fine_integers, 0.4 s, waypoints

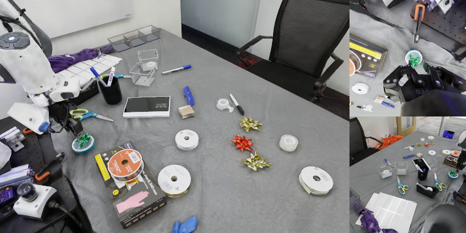R 266 -75 81, 6 7 -100, -36 93 5, 45. Camera 270 -721 611, 39 63 -67, 82 -57 -6
26559,-7521,8139,-5552,30136,935,4480

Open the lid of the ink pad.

29586,-7001,9978,-4641,30434,455,8778
